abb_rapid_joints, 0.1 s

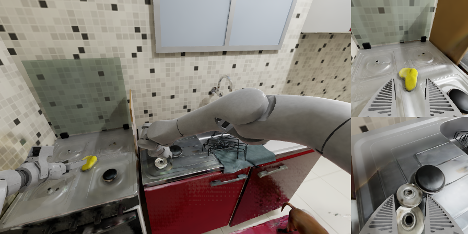R joints 40 11 -127 -63 166 10 -55, 640 97 18, 53 -8 -84, -17 -98 -2, 76. L joints 60 12 -39 -126 16 63 -54, 519 503 96, 81 1 -59, 1 -100 1, 78. Base. Camera 48 25 616, 87 1 -50, 1 -100 0
T_ROB_R: MoveAbsJ [39.9,10.8,-127.4,-63.4,165.8,9.5,-55.3], vmax, fine, tool0;
T_ROB_R: g_MoveTo 76.3;
T_ROB_L: MoveAbsJ [59.7,12.0,-39.1,-125.8,15.7,63.0,-53.6], vmax, fine, tool0;
T_ROB_L: g_MoveTo 77.5;
Set_base [0.0,0.0,0.0];

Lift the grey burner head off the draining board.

T_ROB_R: MoveAbsJ [39.9,10.8,-127.4,-63.4,165.7,9.5,-55.3], vmax, fine, tool0;
T_ROB_R: g_MoveTo 75.1;
T_ROB_L: g_MoveTo 78.2;
Set_base [-0.3,0.2,0.0];
